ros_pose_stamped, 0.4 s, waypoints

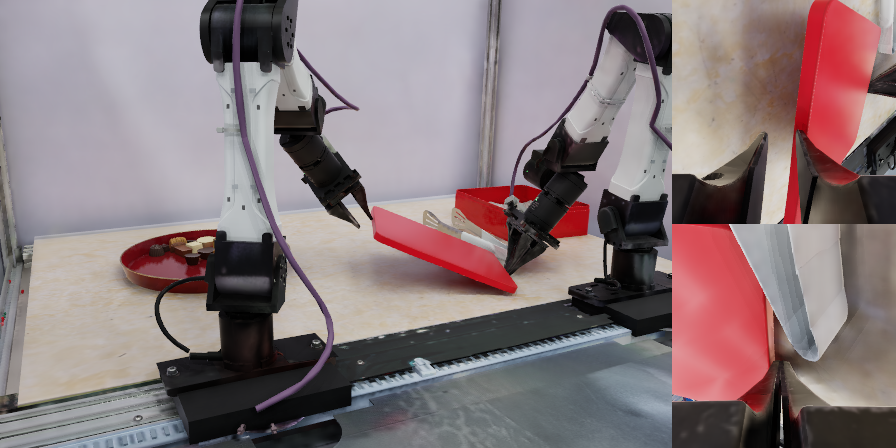R 186 -222 12, 23 55 -81, -34 -73 -59, 0. L 298 17 103, 25 -65 -71, -25 -76 60, 21. Camera -646 478 367, 89 -39 -26, -40 -92 0
right_pose: {position: {x: 0.1861, y: -0.2224, z: 0.0120}, orientation: {x: -0.928, y: 0.202, z: -0.058, w: 0.307}}
right_gripper: {position: 0.0000}
left_pose: {position: {x: 0.2980, y: 0.0174, z: 0.1032}, orientation: {x: 0.922, y: -0.078, z: 0.163, w: 0.341}}
left_gripper: {position: 0.0210}

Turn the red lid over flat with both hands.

right_pose: {position: {x: 0.1942, y: -0.2238, z: 0.0160}, orientation: {x: -0.929, y: 0.200, z: -0.066, w: 0.306}}
left_pose: {position: {x: 0.2526, y: -0.0610, z: 0.1832}, orientation: {x: 0.835, y: -0.030, z: 0.074, w: 0.545}}
left_gripper: {position: 0.0230}
